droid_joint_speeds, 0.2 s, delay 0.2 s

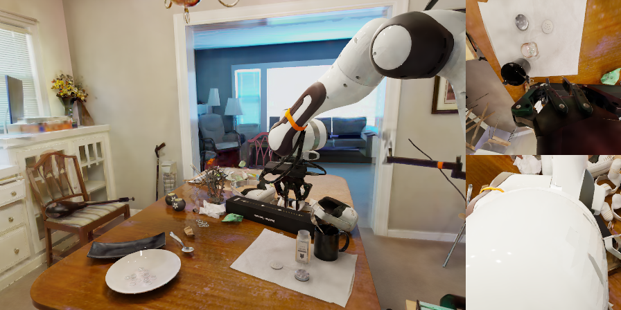R joints -15 16 -24 -118 5 135 55, 463 -373 159, -1 -5 -100, 99 -11 0, 38. Camera 225 542 535, 45 -87 -20, -89 -46 -1

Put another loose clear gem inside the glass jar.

[-0.15, 0.41, 0.08, 0.45, 0.10, -0.02, -0.09, 0.56]
